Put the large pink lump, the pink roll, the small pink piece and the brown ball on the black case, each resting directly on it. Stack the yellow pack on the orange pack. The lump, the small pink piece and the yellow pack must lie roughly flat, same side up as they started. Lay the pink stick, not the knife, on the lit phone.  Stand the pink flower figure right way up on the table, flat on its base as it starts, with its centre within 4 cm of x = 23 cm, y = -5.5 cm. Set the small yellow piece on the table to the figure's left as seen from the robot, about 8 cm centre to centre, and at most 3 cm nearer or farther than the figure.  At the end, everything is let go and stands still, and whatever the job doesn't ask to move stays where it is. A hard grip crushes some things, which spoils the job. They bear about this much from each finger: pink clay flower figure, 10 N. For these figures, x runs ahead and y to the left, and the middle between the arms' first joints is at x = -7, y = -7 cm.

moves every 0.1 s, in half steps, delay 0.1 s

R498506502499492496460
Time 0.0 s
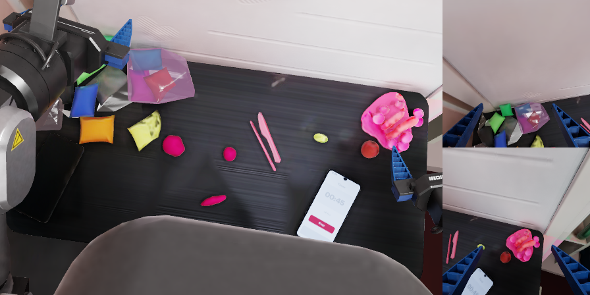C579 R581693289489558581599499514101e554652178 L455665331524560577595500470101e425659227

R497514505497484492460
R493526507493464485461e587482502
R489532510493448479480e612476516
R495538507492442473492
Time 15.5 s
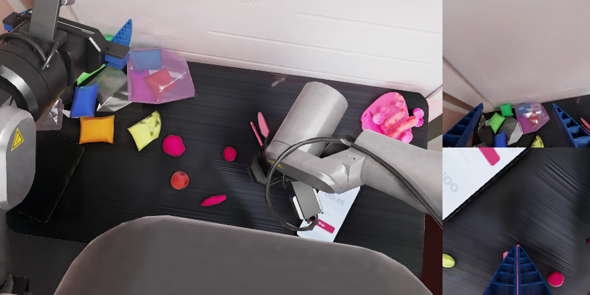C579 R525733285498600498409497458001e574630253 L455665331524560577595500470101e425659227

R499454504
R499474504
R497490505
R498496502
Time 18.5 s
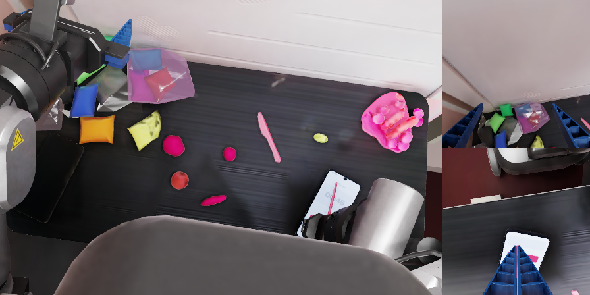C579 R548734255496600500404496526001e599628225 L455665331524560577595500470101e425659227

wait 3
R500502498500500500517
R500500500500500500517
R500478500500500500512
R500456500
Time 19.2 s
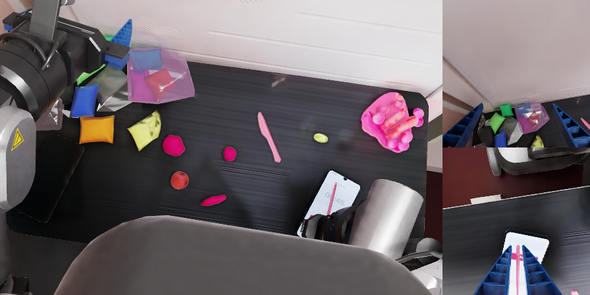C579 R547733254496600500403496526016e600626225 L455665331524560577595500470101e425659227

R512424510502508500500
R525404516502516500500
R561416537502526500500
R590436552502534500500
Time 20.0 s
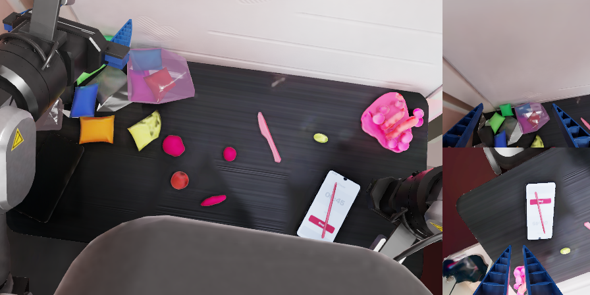C579 R571708266497600501417496556016e610606222 L455665331524560577595500470101e425659227

R522488513e503496491
R511496504
hold
hold
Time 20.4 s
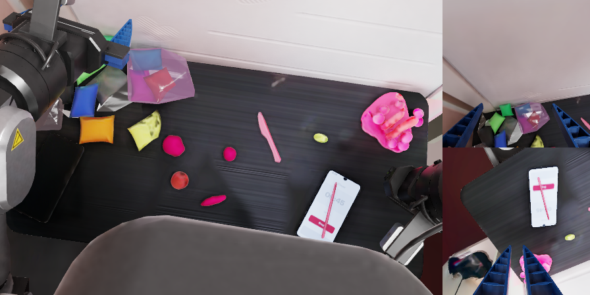C579 R574707268497600502418496557016e611604220 L455665331524560577595500470101e425659227

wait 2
L504506499498502502500e498500500
L511522494497510507500e495500497
L522544488494522511500e489498494
L533568478490532514500e484498490
L537586468489540518500e480496489
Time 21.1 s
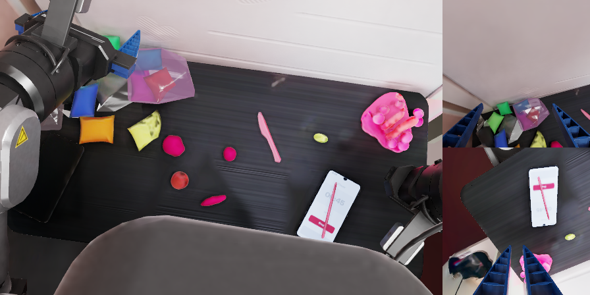C579 R574706268497600502418496557016e611604220 L460673329530564571590506456101e423658226

L538600457489544518500e477496485
L536608446486548516500e473494484
L532614434486548514500e473494486
L527612429488548514500e473492486
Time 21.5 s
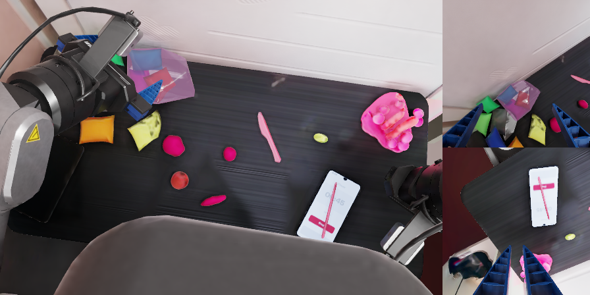C579 R574706268497600502418496557016e611604220 L468694319544573552568511428101e419657224

L518610422488546512500e473492486
L510602421487542508500e476492488
L504592422489536506500e478492487
L499578429490530504500e478492487
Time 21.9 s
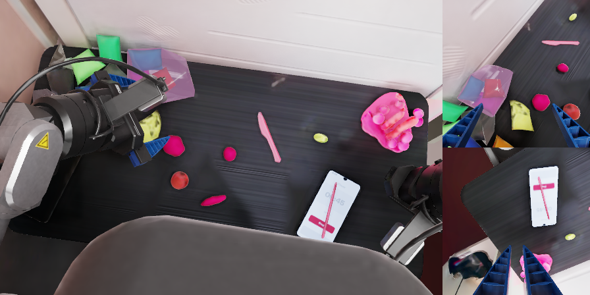C579 R574706268497600502418496557016e611604220 L471714304552579532541509409101e414656221

L496564438492524501500e482492491
L493546455494518501500e487494492
L493528471496510501500e493496495
L496512488e495498497
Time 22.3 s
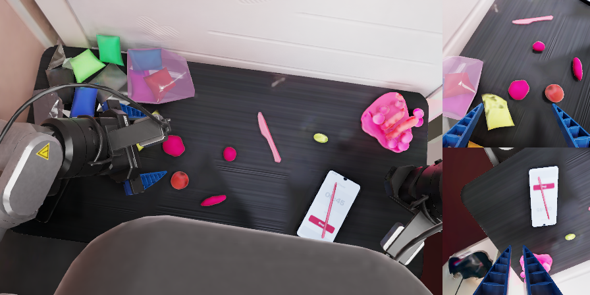C579 R574706268497600502418496557016e611604220 L470723294555581522529506404101e411655220

L499504496
hold
hold
hold
L507512503500500500460
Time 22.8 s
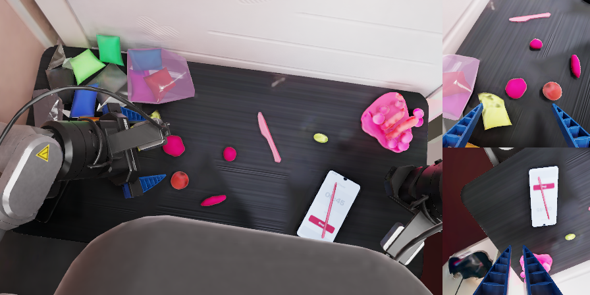C579 R574706268497600502418496557016e611604220 L470724294555581521528506404101e411655220

L513522506500500500460
L522528509500500500473
L524528512500500500493
L524528512
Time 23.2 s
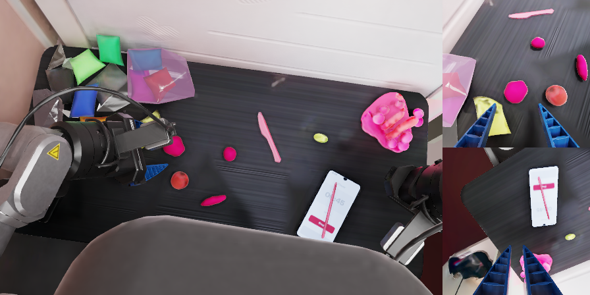C579 R574706268497600502418496557016e611604220 L473729295555581521529505404061e414656222

L524526512
L520522509e503500520
L515516508e497498519
L509512505
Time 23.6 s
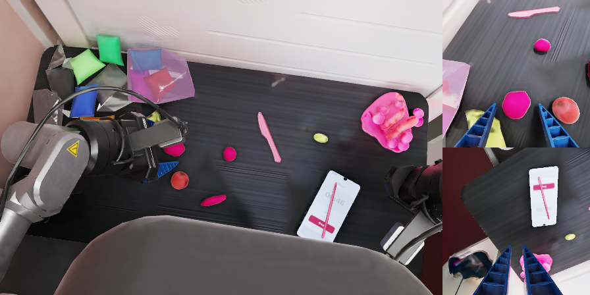C579 R574706268497600502418496557016e611604220 L477734297555581521529506404061e416656225

L507508505
L507502503
L504500501
hold
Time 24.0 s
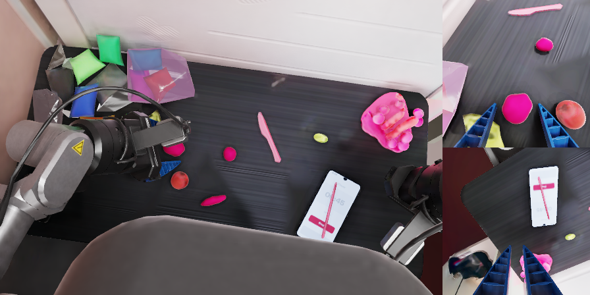C579 R574706268497600502418496557016e611604220 L478735297555581521529505404061e416656226

hold
hold
L502500500502500500460
L502500500502500500460
L502500498500500500460
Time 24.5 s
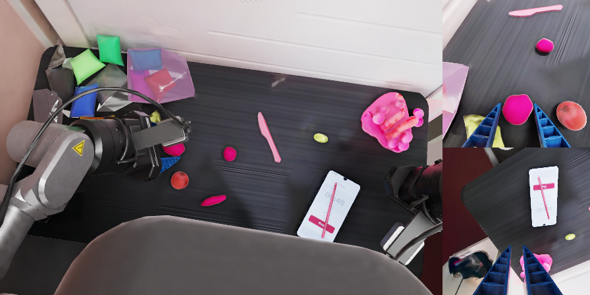C579 R574706268497600502418496557016e611604220 L478735297555581522529506404039e416656226

L502500500500500500462
L500500500500500500462
L500500500500500500462
L500474500
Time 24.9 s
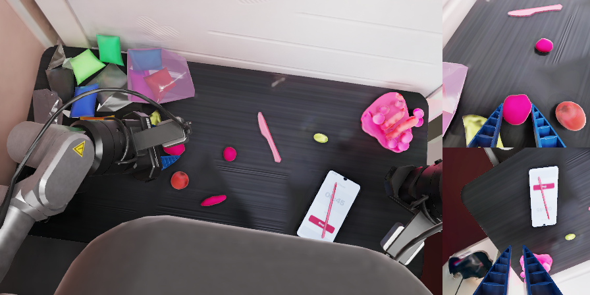C579 R574706268497600502418496557016e611604220 L478735297555581522529506404039e416656226

L500448500
L496444503
L494452503
L494472503
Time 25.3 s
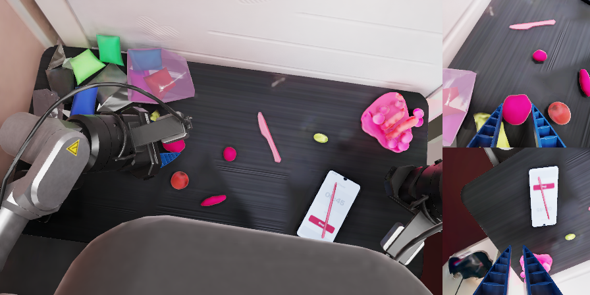C579 R574706268497600502418496557016e611604220 L479725297555581521529505404039e414656225

L494492503
L496502499
L496500501
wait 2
L473498494500492500490
L447496488500482500490
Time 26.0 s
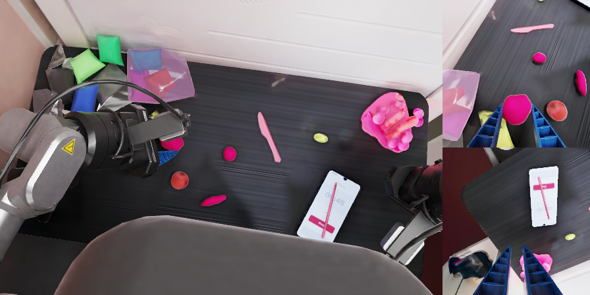C579 R574706268497600502418496557016e611604220 L477723297555581523530506405039e413655221

L407496475498458500490
L379492467500442500490
L372494460498434502490
L379492463498432500490
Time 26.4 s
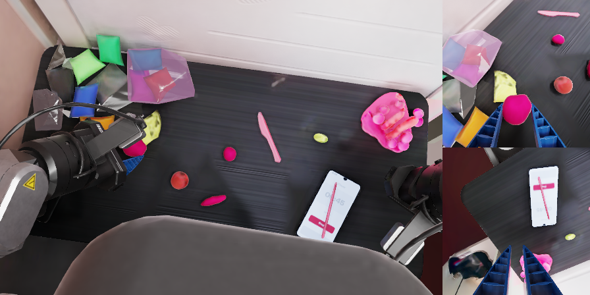C579 R574706268497600502418496557016e611604220 L455722292542581541563506423039e411651204

L383490466500432500490
L377492463500432500490e524466413
L383494464500438500490e511464431
L385500464498448502490
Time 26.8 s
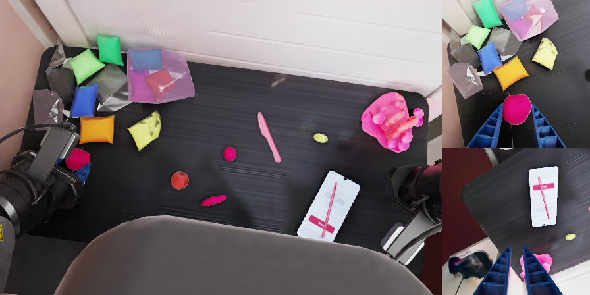C579 R574706268497600502418496557016e611604220 L430720286519581556592506460039e416646186

L425522476500466500490
L459544486500480500490
L487548492498492500490e481498509
L496538501e468498513
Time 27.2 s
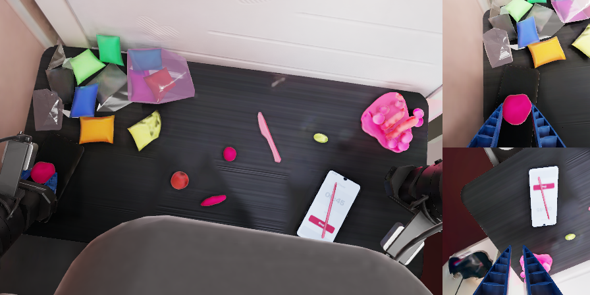C579 R574706268497600502418496557016e611604220 L419726283508581558597506478039e417644182

L504530501
L504524501
L502516502
L502512502e483498507
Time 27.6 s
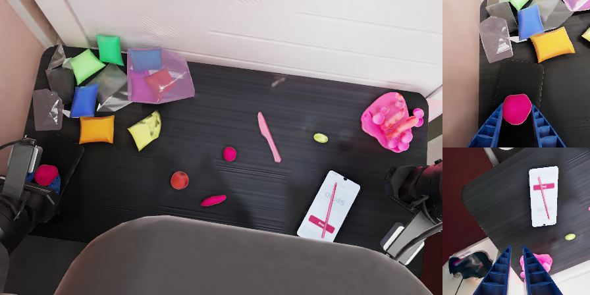C579 R574706268497600502418496557016e611604220 L420731282509581558597506477039e414644184

L502506502e483496505
hold
hold
hold
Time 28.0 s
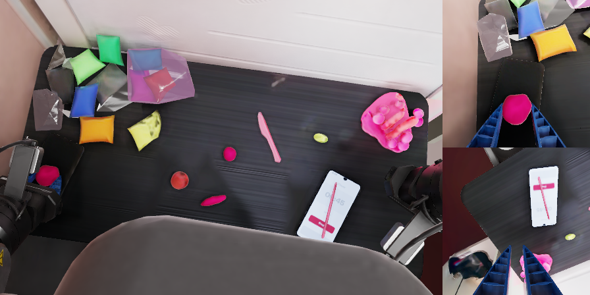C579 R574706268497600502418496557016e611604220 L420732282509581558597506477039e412644185

L502500502500500500515
L500500502500500500515
L500472502500500500513
L500446500
L512426502e487478480
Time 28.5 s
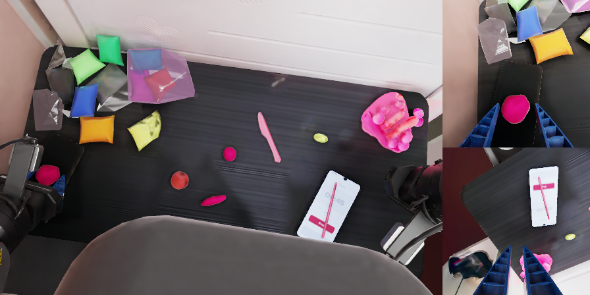C579 R574706268497600502418496557016e611604220 L420726283509581558597506477052e412643184

L527422502e491482483
L576456508500510498500
L616494514500516498500
L643510519497528494500
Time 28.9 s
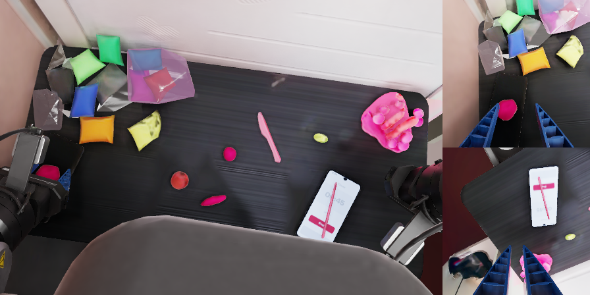C579 R574706268497600502418496557016e611604220 L433718284512582556596506472052e413644185

L648510523497538492500
L643512521495550493500
L643512519495560493500
L635510521495566493500e460528628
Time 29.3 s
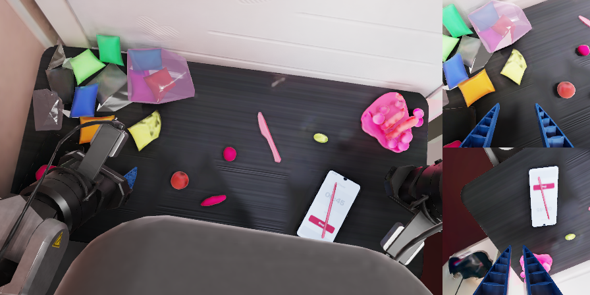C579 R574706268497600502418496557016e611604220 L463721288534582545581499441052e414651200

L628510518493568493500e471520645
L621510521495568493500
L621508521495564493500
L590506518497544496500
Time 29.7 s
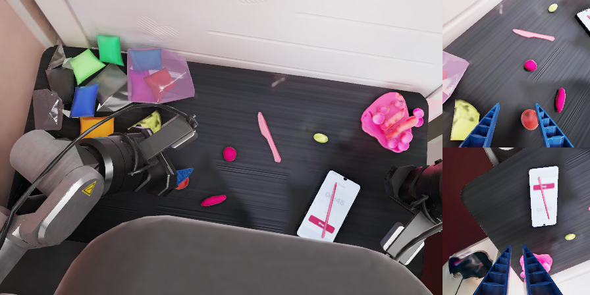C579 R574706268497600502418496557016e611604220 L489724290555582519544491410052e412655224

L565502514499528496500
L533502503498514498500
L511498502
hold
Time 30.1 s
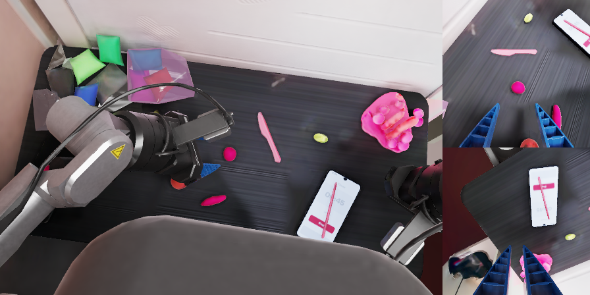C579 R574706268497600502418496557016e611604220 L497724292557581512532491406052e416655236

hold
hold
L512514500500500500492
L523528502500500500492
L527534504500500500495
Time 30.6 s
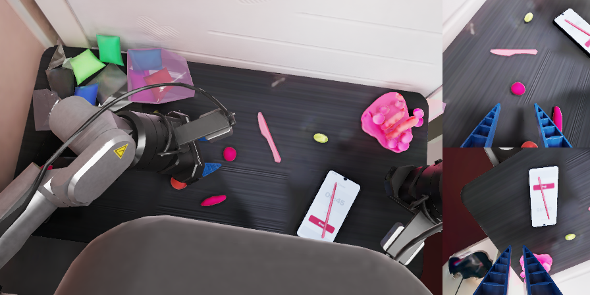C579 R574706268497600502418496557016e611604220 L499727292557581511532490406046e418655236

L525534506
L521528505
L519520503
L515516504e503496518
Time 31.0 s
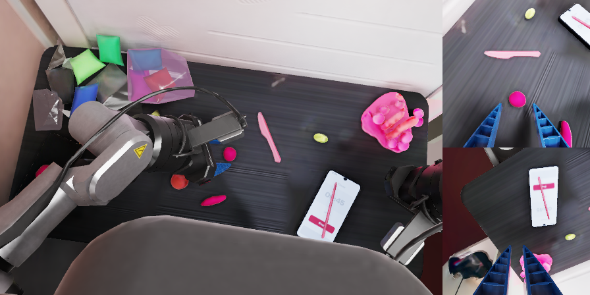C579 R574706268497600502418496557016e611604220 L503733293557581511533490406045e422656238

L512512502e499494518
L504510501
L504508501
L504504501
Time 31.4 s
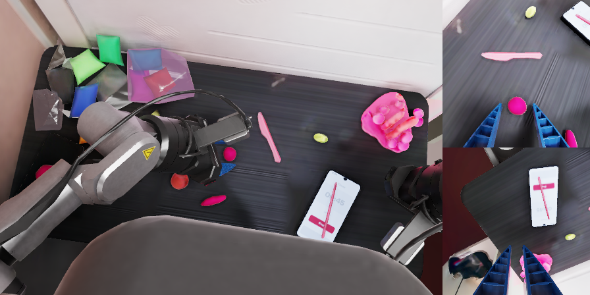C579 R574706268497600502418496557016e611604220 L504735293557581512533490406045e423656241

L504500499
hold
hold
L502500500500500498460
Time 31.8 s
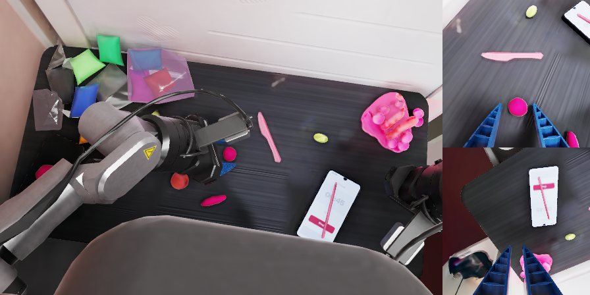C579 R574706268497600502418496557016e611604220 L504735294557581512533490406045e424656241

L502500500500500498460
L500500500500500500469
L500500500500500500476
L500500500500500500476
